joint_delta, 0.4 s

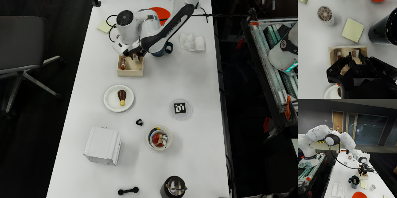R joints -18 66 11 -75 -31 135 -73, 684 -152 45, -8 -19 -98, -99 12 5, 33. Camera 659 591 1012, -3 -45 -89, -100 6 0

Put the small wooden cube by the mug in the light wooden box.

R506509494509495505502467
